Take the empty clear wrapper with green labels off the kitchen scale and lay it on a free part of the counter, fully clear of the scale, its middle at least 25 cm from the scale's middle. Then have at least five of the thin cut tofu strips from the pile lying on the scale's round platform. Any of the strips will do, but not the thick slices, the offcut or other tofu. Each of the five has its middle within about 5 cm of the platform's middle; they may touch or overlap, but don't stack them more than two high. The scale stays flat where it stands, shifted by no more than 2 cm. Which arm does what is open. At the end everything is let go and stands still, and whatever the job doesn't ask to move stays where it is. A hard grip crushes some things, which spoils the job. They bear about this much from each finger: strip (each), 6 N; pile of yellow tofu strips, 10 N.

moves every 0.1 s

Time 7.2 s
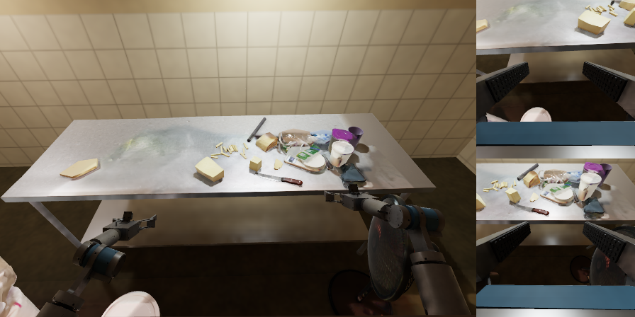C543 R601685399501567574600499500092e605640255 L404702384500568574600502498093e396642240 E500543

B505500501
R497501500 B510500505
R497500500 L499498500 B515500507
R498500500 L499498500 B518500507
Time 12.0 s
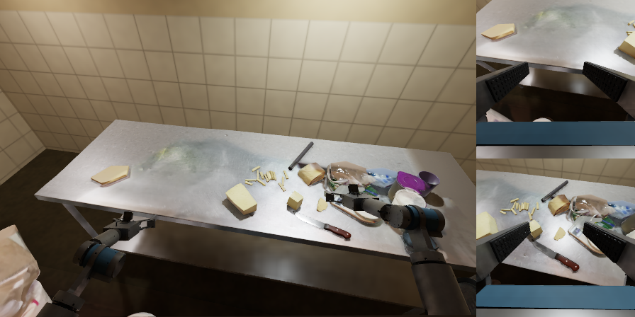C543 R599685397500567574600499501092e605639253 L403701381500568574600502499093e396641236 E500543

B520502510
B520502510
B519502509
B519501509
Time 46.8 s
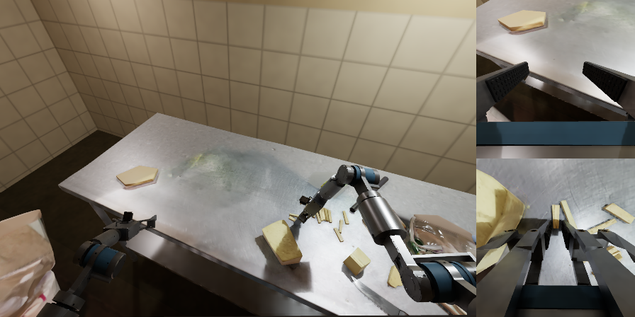C542 R561712383481597516564500577019e590620292 L402700384500568574600501498093e395640240 E500543

R497500502501500500488
R499500501501500501488
R500500500500500501494
hold
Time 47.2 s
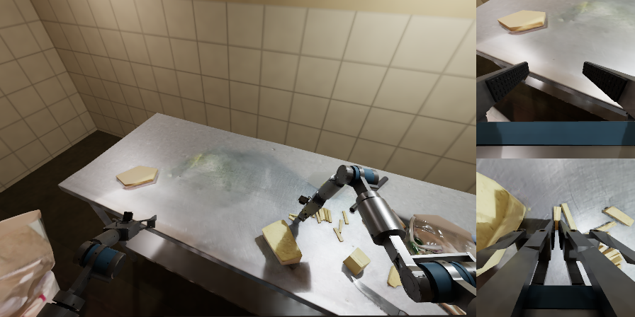C542 R560712384481597517563499577006e590620292 L402700384500568574600501498093e395640240 E500543

R500494500
R500487500
R502475499
R503465498
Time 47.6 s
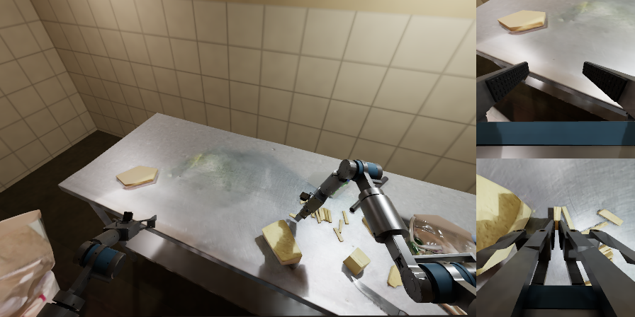C542 R560706383481597516563500577006e590620291 L402700384500568574600501498093e395640240 E500543

R507465496
R510468494
R507482497
R502496499
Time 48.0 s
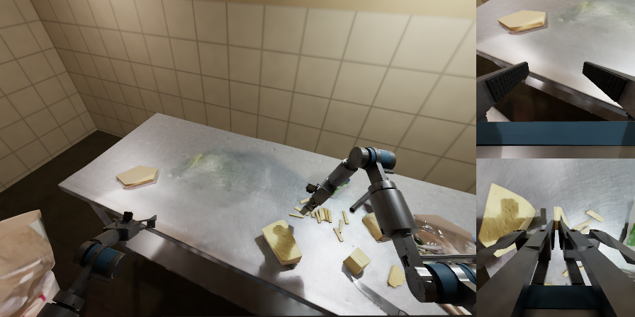C542 R563692382481597517563499577006e592620291 L402700384500568574600501498093e395640240 E500543

hold
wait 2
R512499493500502500500
R523497487500503500500
R538496479499506499500
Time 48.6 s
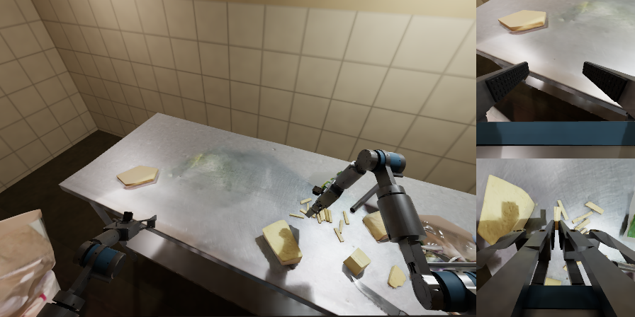C542 R568692379481597517565499576006e595622289 L402700384500568574600501498093e395640240 E500543

R549495473499509500500
R555496469500511500500
R557496468500513499500
R557499467500514500500
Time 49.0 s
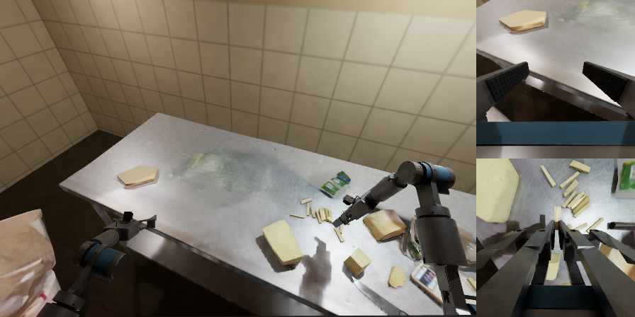C542 R593689365485597520579499562006e608629274 L402700384500568574600502498093e395640240 E500543

R557500468500515500500
R557501467500516500500
R557502467500516500500
R557502467499516500500
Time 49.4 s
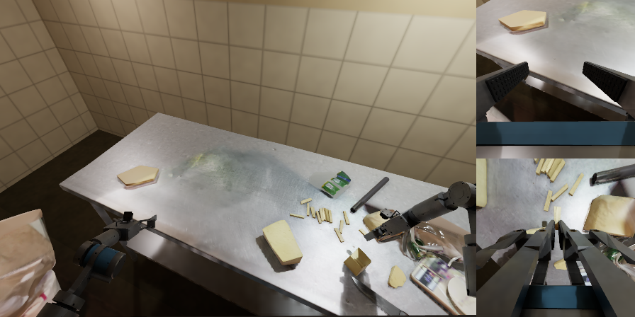C542 R618689351490597523591500541006e618632259 L402700384500568574600502498093e395640240 E500543

R557501467499516500500
R557501468500516499500
R557501468500516499500
R556501467500514500500
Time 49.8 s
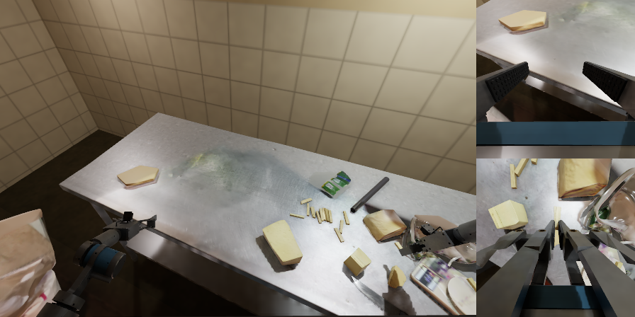C542 R642689336496597525598500518006e627631245 L402700384500568574600502498093e395640240 E500543

R556501467500513500500
R557501467500512500500
R557501468500511500500
R556502468499508500500
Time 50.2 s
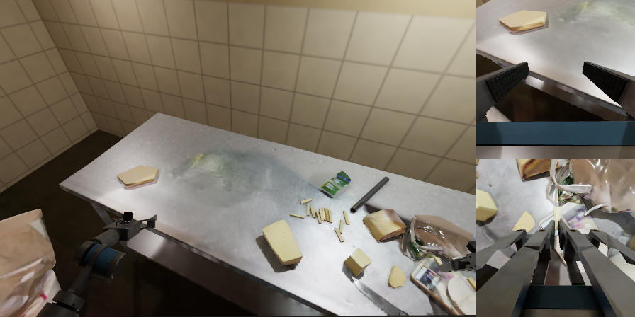C542 R667689323500597525600500500006e634628234 L402700384500568574600502498093e395640240 E500543

R555503468500505500500
R546514473
R536525479
R518525489
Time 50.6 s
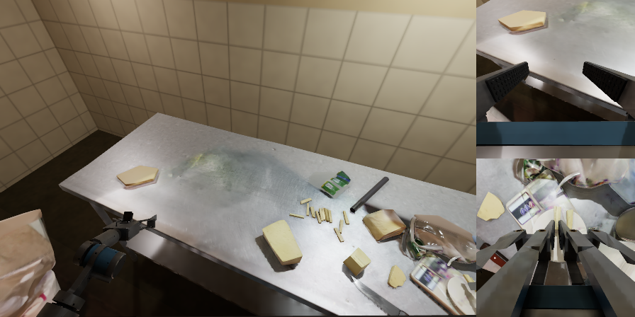C542 R684696312501597525600500497006e638625228 L402700385501568574600502498093e395640240 E500543

R504521497
R500513500
R500507500
R500503500
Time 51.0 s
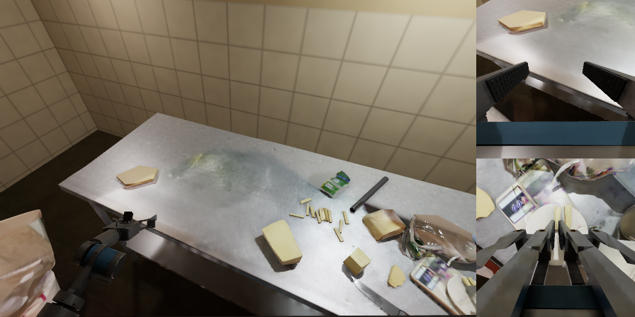C542 R685700312501597526600500497006e637625228 L402700385500568574600502498093e395640240 E500543

hold
hold
hold
R500501500500500500508
R500501500500500500508
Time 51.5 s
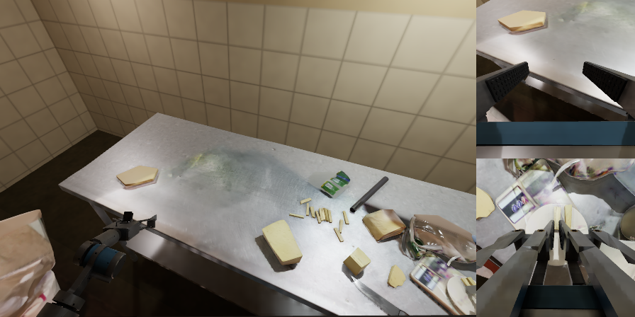C542 R685701312501597526600500497010e637625228 L402700385500568574600502498093e395640240 E500543

R500500500500500500505
R500499500
R499489501
R499480502
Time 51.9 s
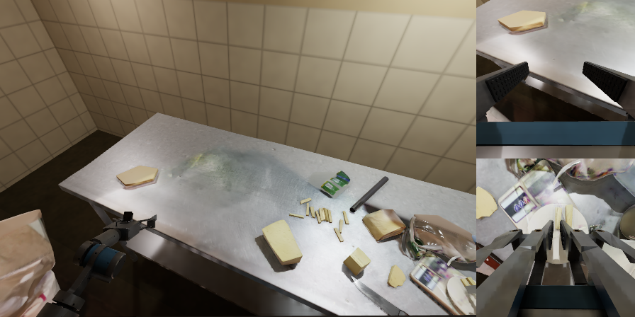C542 R684698312501597525600500497012e637625229 L402700385500568574600502498093e395640240 E500543

R486476516
R472475531
R462485542500500500521
R457496548500500500521
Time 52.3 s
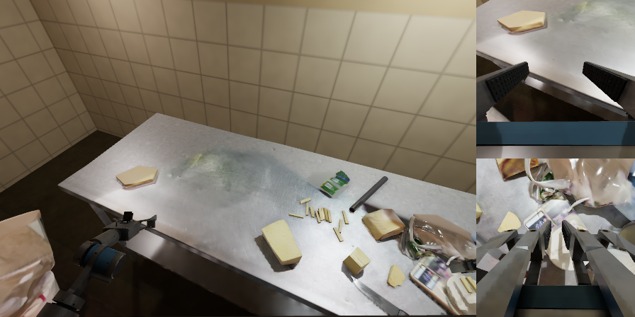C542 R672690326501597525600500496025e636627238 L402700384500568574600502498093e395640240 E500543

R455500550500501500513
R454500551
R454500550500501500500
R454500551500502500500
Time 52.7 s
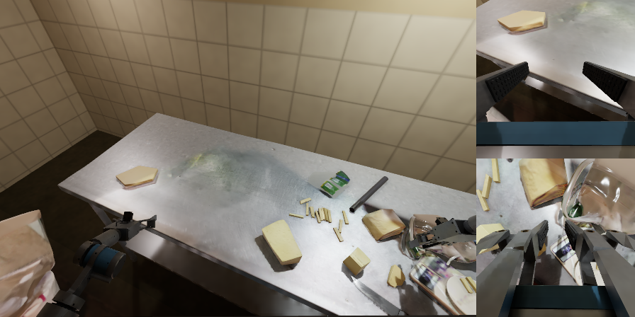C542 R653691347502597525600500493032e627629256 L402700384500568574600502498093e395640240 E500543

R454499552
R454499550501501500500
R454500549501502500500
R454500550500502500500
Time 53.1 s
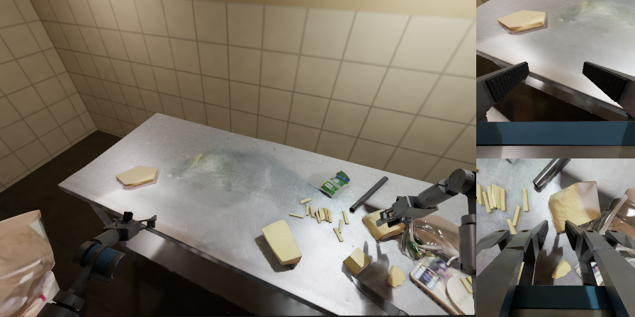C542 R633691369503597525600500490032e616627273 L402700384500568574600502498093e395640240 E500543

R454502551
R453505551
R465521538
R476535527
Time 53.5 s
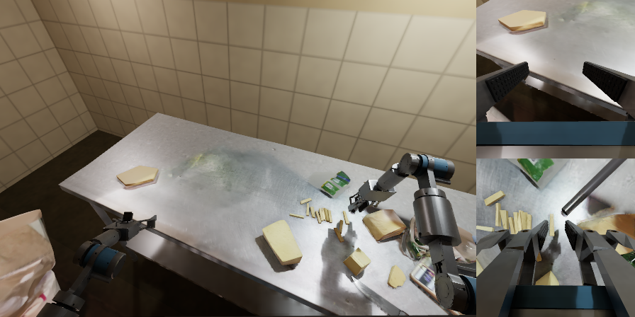C542 R617698387503597525599500490032e605622287 L402700384500568574600502498093e395640240 E500543

R488533512
R496523503
R500512500
R500503500
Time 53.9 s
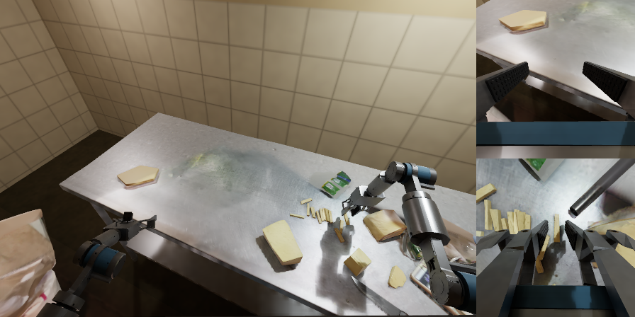C542 R615706389503597524599500490032e604621289 L402700384500568574600502498093e395640240 E500543

hold
hold
R501504500500501500489
R501508501500500500489
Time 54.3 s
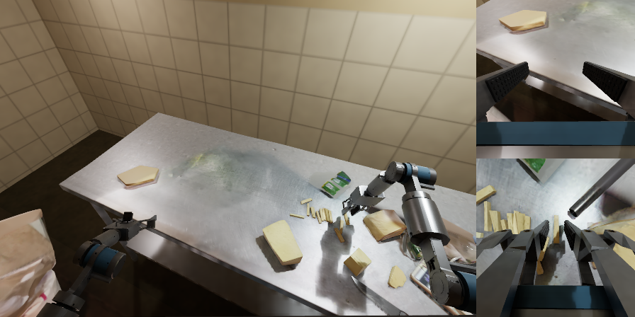C542 R615707389503597525599500489025e604621289 L402700384500568574600502498093e395640240 E500543

R500510501500500500492
R500510500
R500508499
R500506500
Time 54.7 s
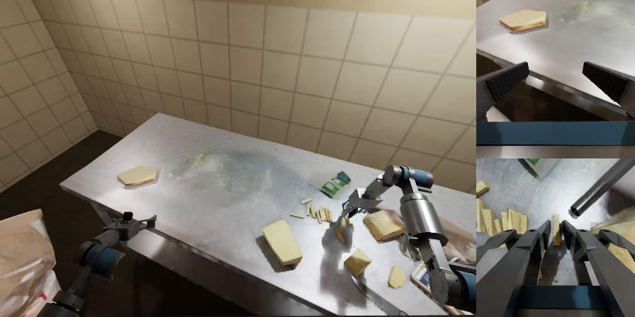C542 R615711389503597525599500489021e604621289 L402700384500568574600501498093e395640240 E500543

R500504500
R500502500
R500501500500499500487
R500501500500499500487
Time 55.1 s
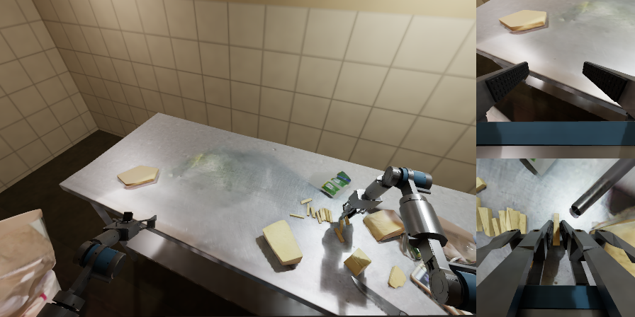C542 R615712389503597525599500490012e603621289 L402700384500568574600501498093e395640240 E500543

R500500500500500500493
hold
R501494500
R501487500
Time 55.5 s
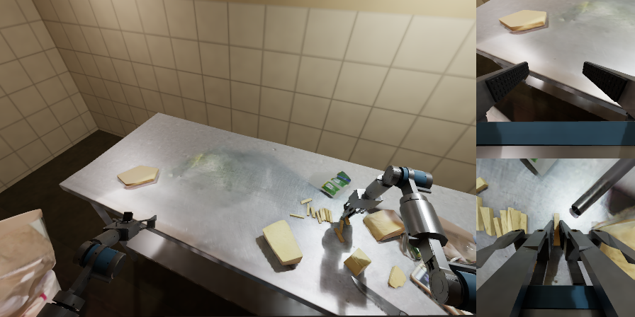C542 R615710389503597524600500490008e604621289 L402700384500568574600501498093e395640240 E500543

R501475498
R502465497
R505465494
R508467492
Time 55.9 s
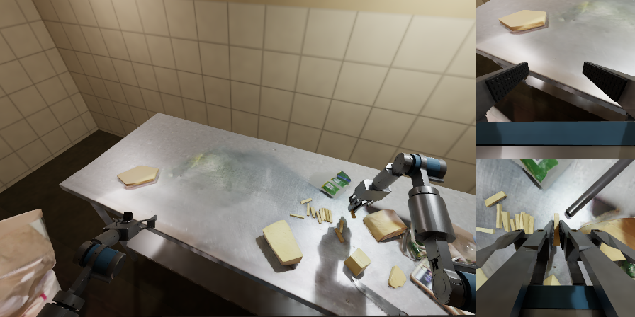C542 R616695387503597525600499490008e605621289 L402700384500568574600502498093e395640240 E500543

R505482495
R502497498
hold
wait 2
R508498490
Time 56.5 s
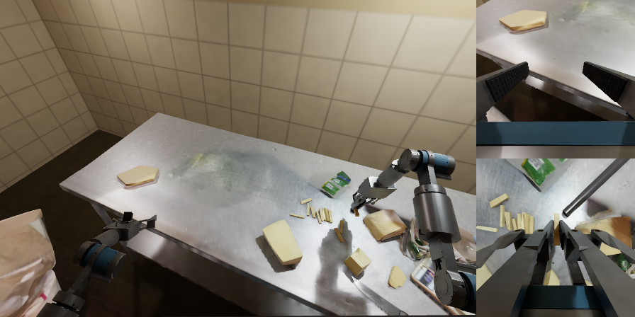C542 R618692386503597525600499490008e606621287 L402700384500568574600502498093e395640240 E500543

R517496481
R528495469
R536494460500499500500
R541496454
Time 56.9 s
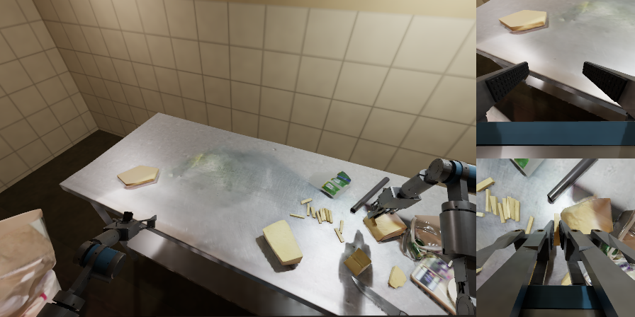C542 R630690372502597525600500491008e614626276 L402700384500568574600502498093e395640240 E500543

R542497452500499500500
R542499452
R544501451500499499500
R542502452500498500500
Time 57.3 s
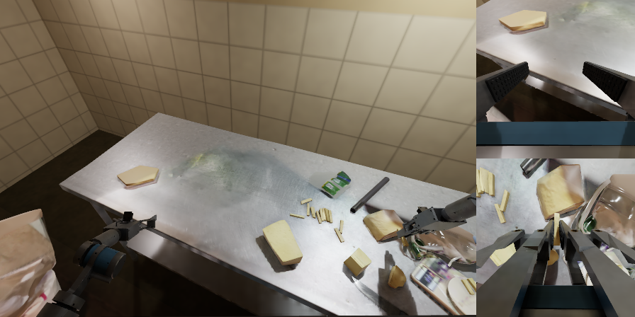C542 R648689351502597525600500494008e625629259 L402700384500568574600502498093e395640240 E500543

R542501452499498500500
R542501451
R543502451500499500500
R542503452
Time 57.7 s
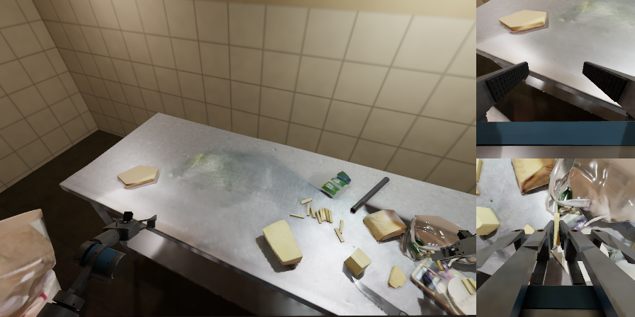C542 R666689331501597525600500497008e635628241 L402700385500568574600502498093e395640240 E500543

R542505452
R533516462
R525526471
R512524484
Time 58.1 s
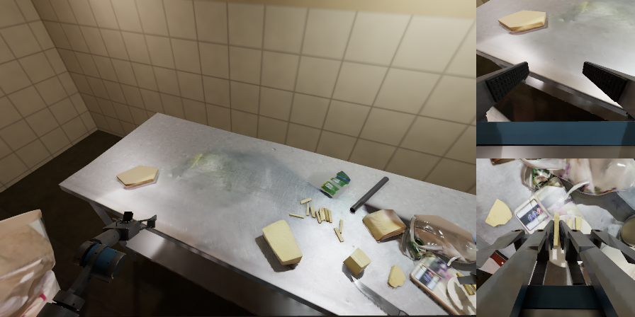C542 R678695317502597525600499497008e638625229 L402700385500568574600502498093e395640240 E500543

R503520495
R500513500
R500507500
R500503500
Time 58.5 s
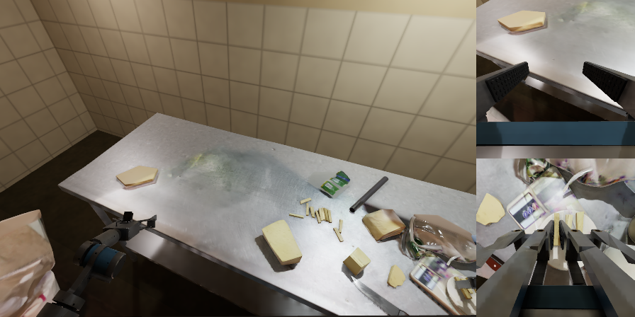C542 R679700316501597526600500496008e637626228 L402700385500568574600502498093e395640240 E500543

hold
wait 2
R500501500500499500507
R500501500500499500507
R500499500500500500505
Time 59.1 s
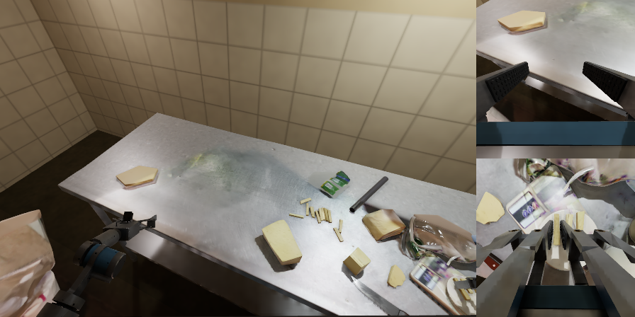C542 R679701316501597525600500497013e637626228 L402700385500568574600502498093e395640240 E500543

hold
R499489501
R498478502
R481475516
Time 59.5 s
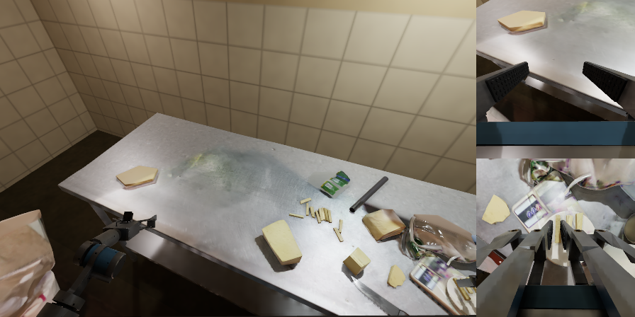C542 R677695317501597525600500497014e637626230 L402700385501568574600502498093e395640240 E500543

R464476530
R454486541498503500520
R448497544497507500520
R445499546496508501512
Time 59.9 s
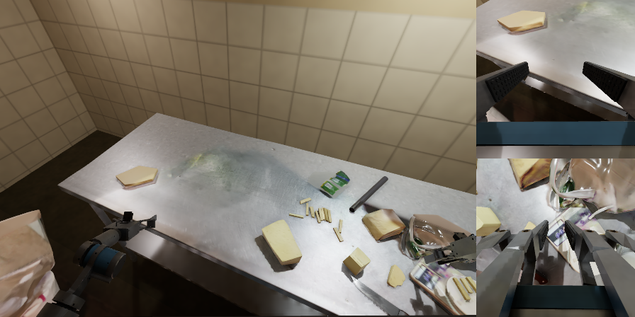C542 R657690334503598521599500488032e631629245 L402700384500568574600502498093e395640240 E500543

R446500545495509501500
R446500546496510501500
R445500547496511501500
R445500546495510501500
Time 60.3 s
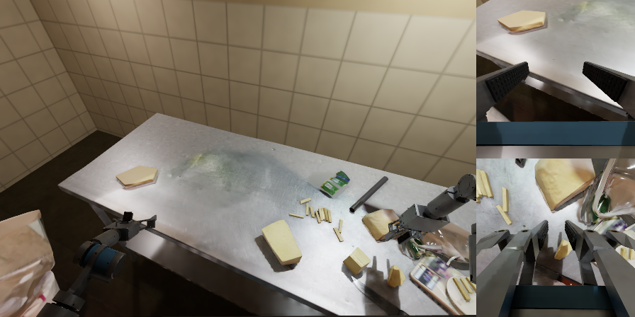C542 R637691351504599515596500473032e619630266 L402700384500568574600502498093e395640240 E500543

R445499546495510501500
R445501546496508501500
R445503546497506501500
R457520536499503500500
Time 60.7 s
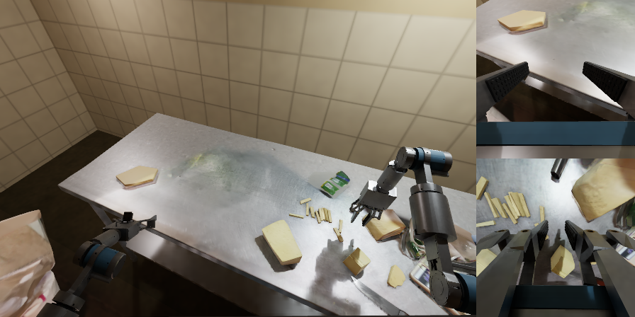C542 R611694372504600507592500460032e603621289 L402700384500568574600502498093e395640240 E500543

R470536525
R485533512
R496526502
R500513500
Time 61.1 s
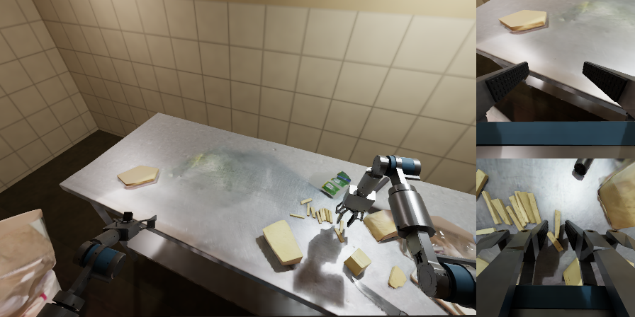C542 R606706377504600507592499461032e598619292 L402700384500568574600502498093e395640240 E500543

R500503499
hold
hold
hold
R501503501500501500488
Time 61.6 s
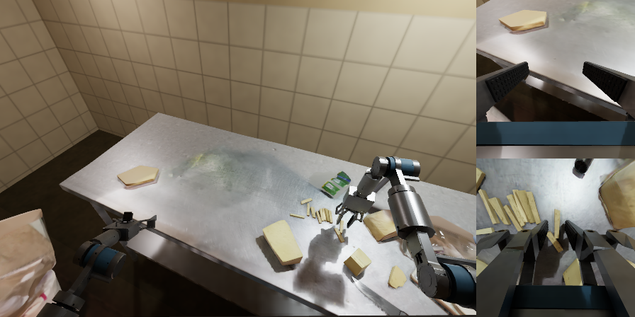C542 R606707377504600507592499460030e598619292 L402700384500568574600502498093e395640240 E500543

R502507502500502500488
R501510501500501500492
R501510500
R500508500
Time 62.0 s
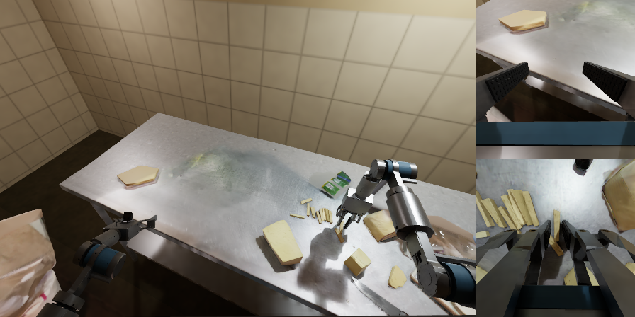C542 R606711377504600507591499459021e598619292 L402700384500568574600502498093e395640240 E500543

R500506500
R501504500
R501503500
R500501500500501500487
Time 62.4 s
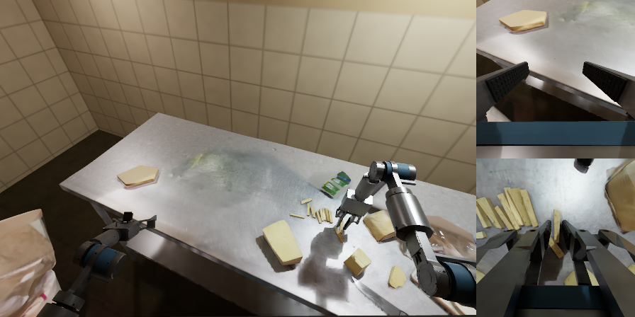C542 R606712377504600507591499459017e598619292 L402700384500568574600502498093e395640240 E500543

R500500500500501500487
R501500500500500500494
R500500499
R500494499
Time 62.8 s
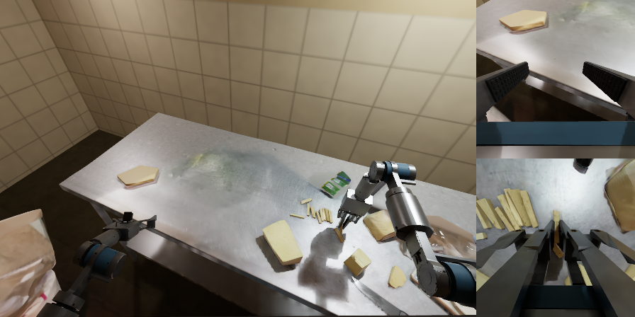C542 R606712377504600507591499458007e598619292 L402700384500568574600502498093e395640240 E500543

R500487500
R501475499
R503464498
R506465495
